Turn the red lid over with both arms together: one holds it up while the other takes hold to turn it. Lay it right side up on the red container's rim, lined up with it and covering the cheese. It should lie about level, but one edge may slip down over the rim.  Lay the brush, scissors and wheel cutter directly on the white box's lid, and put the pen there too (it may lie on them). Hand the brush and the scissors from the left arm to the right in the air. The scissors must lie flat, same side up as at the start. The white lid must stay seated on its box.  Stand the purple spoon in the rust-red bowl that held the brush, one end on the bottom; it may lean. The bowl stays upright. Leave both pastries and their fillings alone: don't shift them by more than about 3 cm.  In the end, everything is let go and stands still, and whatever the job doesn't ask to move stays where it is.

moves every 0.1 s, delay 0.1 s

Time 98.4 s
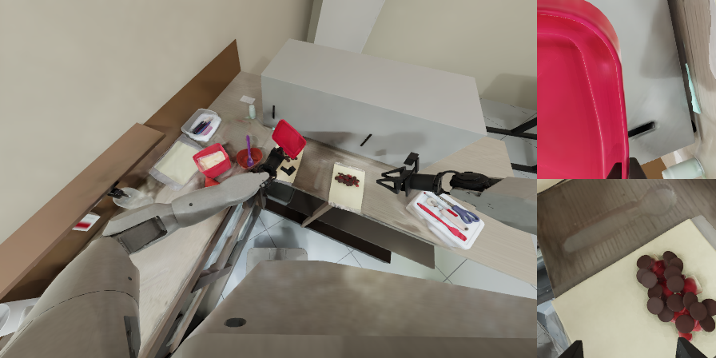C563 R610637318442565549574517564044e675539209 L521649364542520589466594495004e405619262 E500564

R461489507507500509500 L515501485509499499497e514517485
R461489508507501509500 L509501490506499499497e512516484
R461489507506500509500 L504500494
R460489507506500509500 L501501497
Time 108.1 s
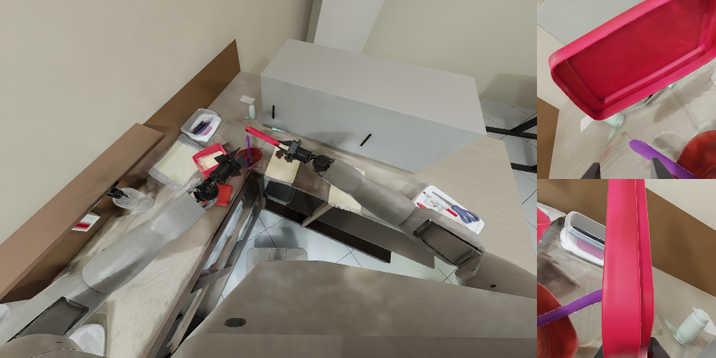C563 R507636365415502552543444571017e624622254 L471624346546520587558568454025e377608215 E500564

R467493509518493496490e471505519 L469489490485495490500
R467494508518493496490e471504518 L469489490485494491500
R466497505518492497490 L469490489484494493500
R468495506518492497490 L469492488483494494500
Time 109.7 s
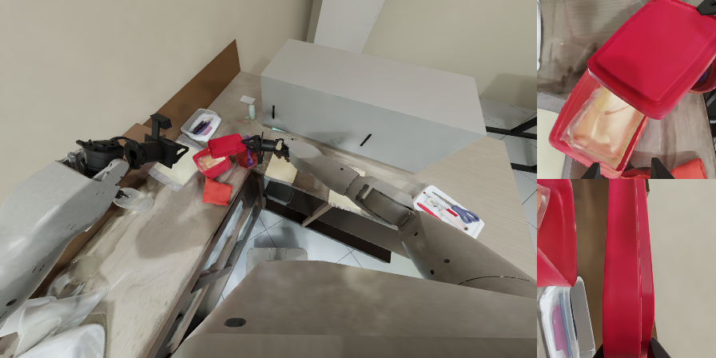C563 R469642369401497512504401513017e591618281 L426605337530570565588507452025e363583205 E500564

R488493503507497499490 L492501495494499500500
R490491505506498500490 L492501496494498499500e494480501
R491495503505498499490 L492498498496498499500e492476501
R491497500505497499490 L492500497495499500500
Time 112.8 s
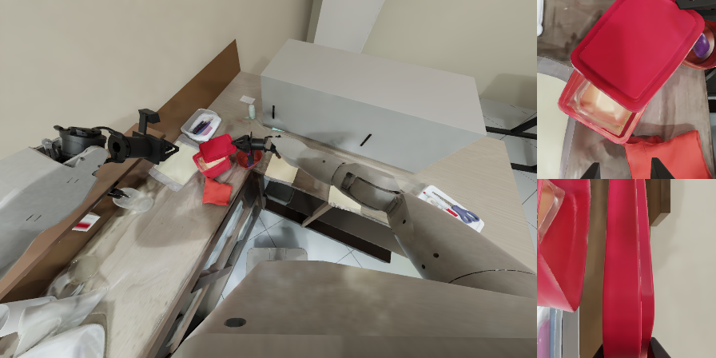C563 R454645370400500505500400500017e578612290 L421604335528577557590500455025e359572206 E500564

R486505497e487493506
R491507498e490492506 L500498500
R494508499
R495503505500500500490
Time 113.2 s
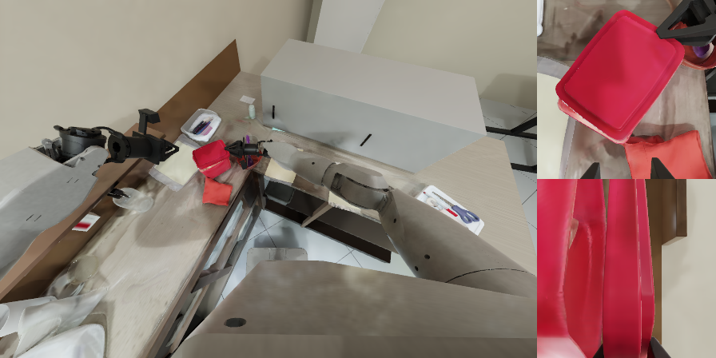C563 R448650368400500504500400501017e572612291 L421604335528577557590500455025e359572206 E500564

R495502501
R495503499
R496504497
R498507498
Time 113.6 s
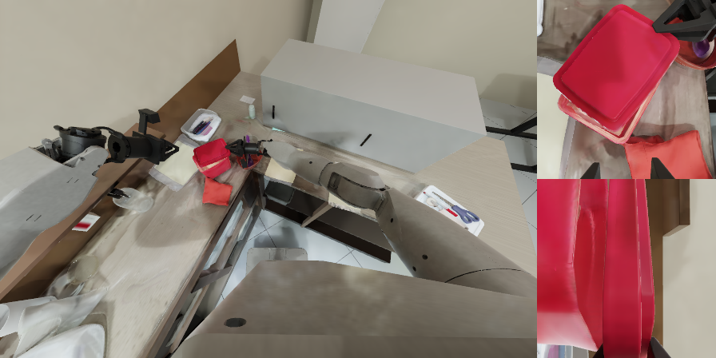C563 R448651369400499504501400501017e570611291 L421604335528577557590500455025e359572206 E500564

R500508498e496494504
R499507498e497493504
R499502500
R499502500
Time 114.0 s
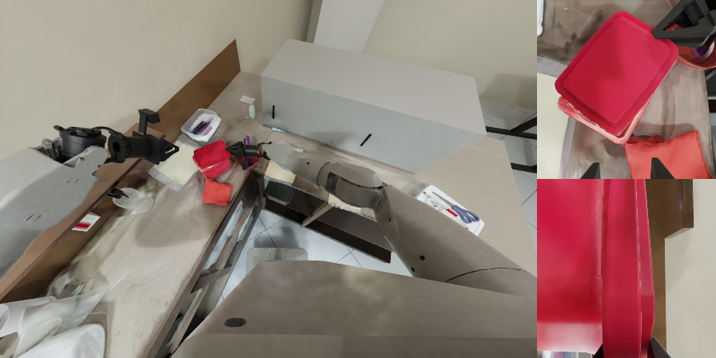C563 R448653369400498504502400501017e568611292 L421604335528577557590500455025e359572206 E500564

hold
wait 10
R500499500500500500534
R500499500500500500534
R500499500500500500529
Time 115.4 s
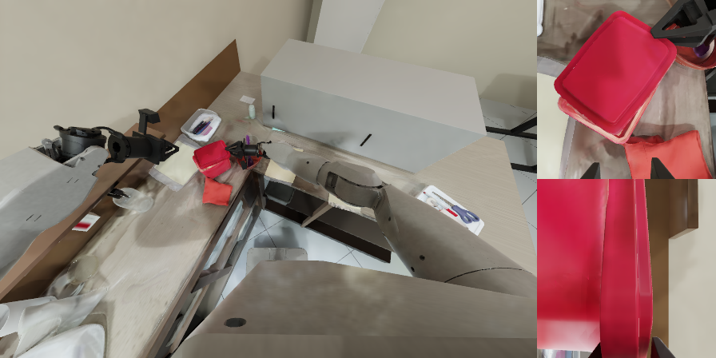C563 R448654369400500503500400501041e568610292 L421604335528577557590500455025e359572206 E500564

R500497501500500501509
R500497501
R499497501
R499497500
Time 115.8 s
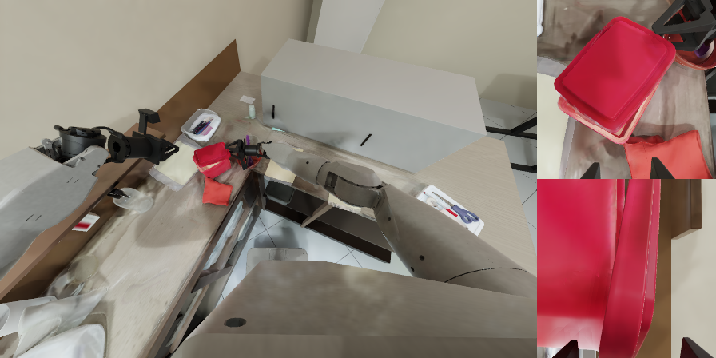C563 R448654369400500504500400501049e568610292 L421604335528577557590500455025e359572206 E500564

R504495502
R509493503
R512491505
R514492506
R512494506
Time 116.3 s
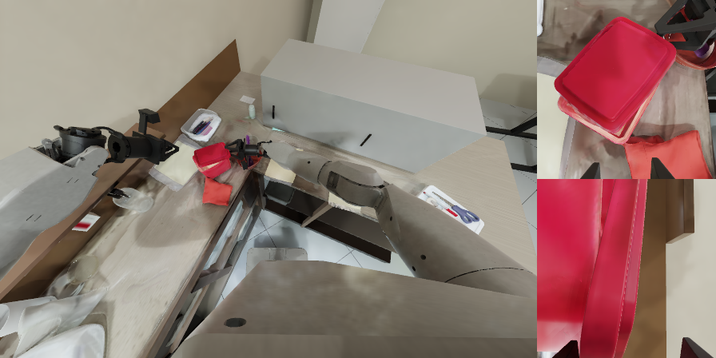C563 R450652369400499502501400501049e570610293 L421604335528577557590500455025e359572206 E500564

R507488504
R502482502e513489507
R501484502e509489507
R501490504
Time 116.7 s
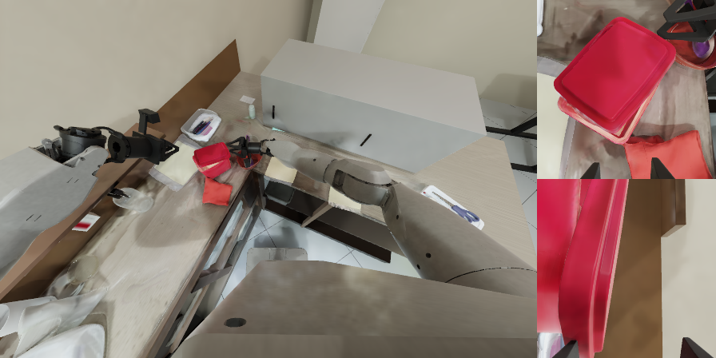C563 R452648369400499502501400502049e574608294 L421604335528577557590500455025e359572206 E500564

R501496503
R501499501
hold
hold
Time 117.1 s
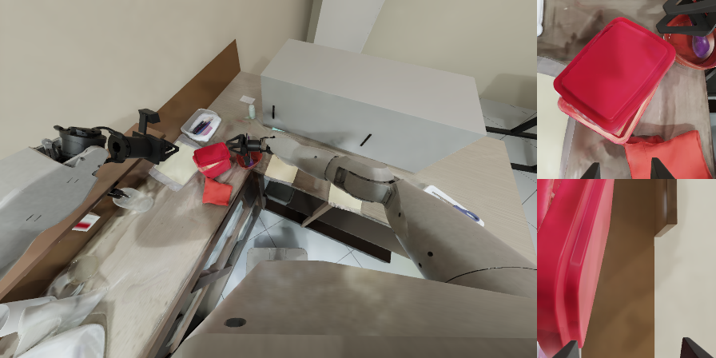C563 R452647370400499503501400501049e575607295 L421604335528577557590500455025e359572206 E500564

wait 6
R500498500
R498500505500503496500
R496502510499505492500
R495500516498508488500
R494499520498510485500
R494498519499509486500
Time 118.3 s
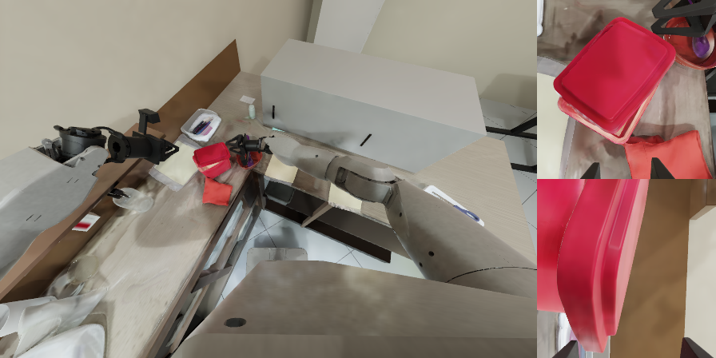C563 R450653375403518513483402506049e575606295 L421604335528577557590500455025e359572206 E500564

R494494518500508488500
R490495509500505493500
R486496498500502497500
R486497493
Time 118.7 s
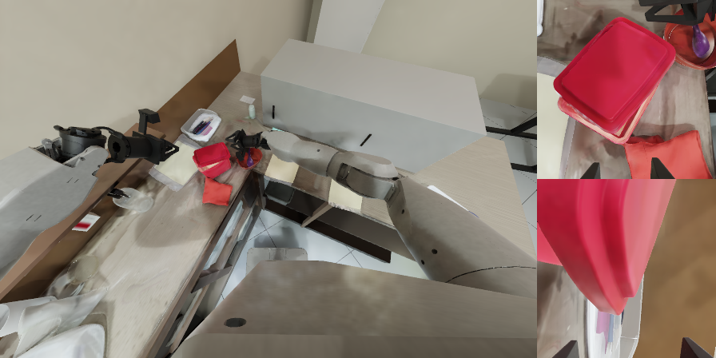C563 R449653380407530522471405508049e575604297 L421604335528577557590500455025e359572206 E500564

R487496491
R489496492
R491499493
R493499495
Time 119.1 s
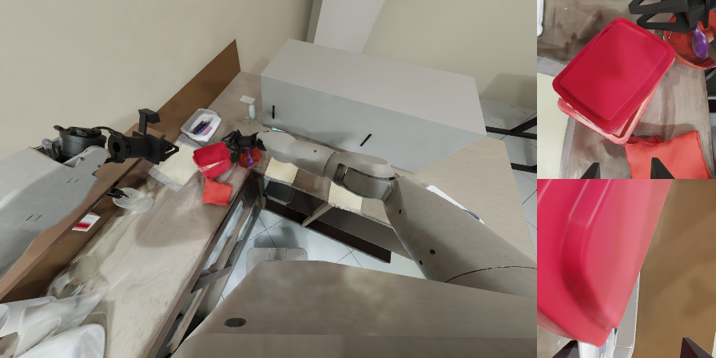C563 R445652378407530522471405508049e573604297 L421604335528577557590500455025e359572206 E500564

R495498495
R506493503
R517489510
R525481507
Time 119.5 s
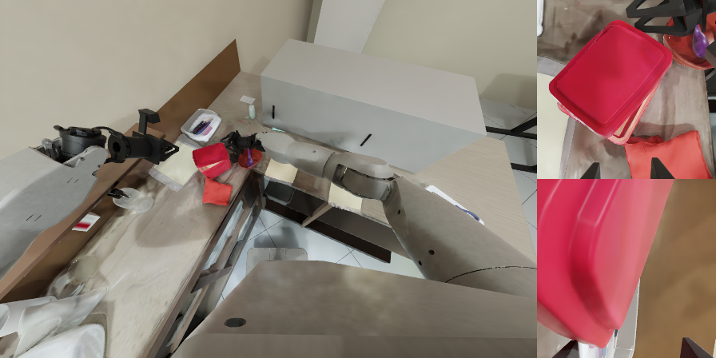C563 R444652376407530520472404508049e576604297 L421604335528577557590500455025e359572206 E500564

R532476505
R538468504
R542465502
R528476501
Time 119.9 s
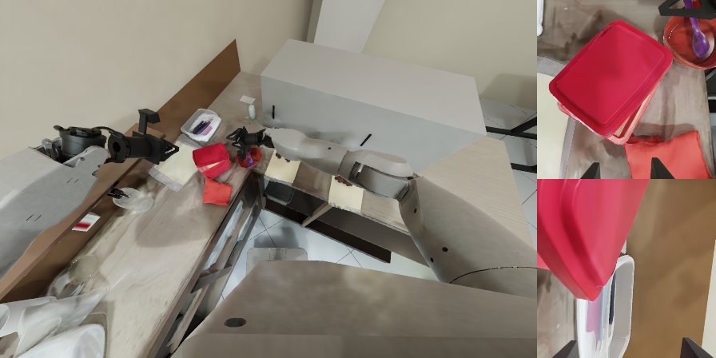C563 R457643376407530520471405509049e586602297 L421604335528577557590500455025e359572206 E500564

R513488503e513498498
R503497503
R495496496
R496498496
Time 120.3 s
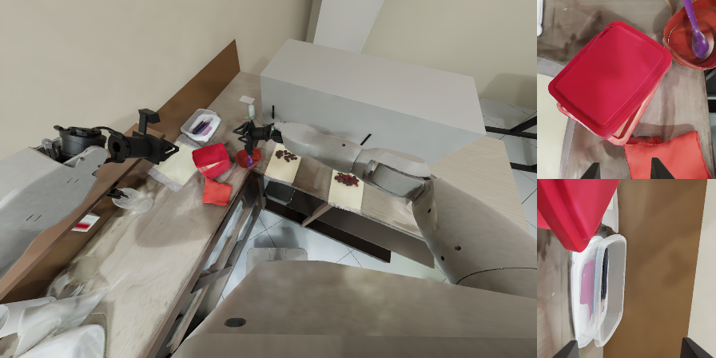C563 R462639379407529522472404508049e593600296 L421604335528577557590500455025e359572206 E500564

R498499497
R499498499
R500498500
R500498500
R500498500
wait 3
R500498500
hold
R500498500
R491503503500500498500
R483509506499500496500
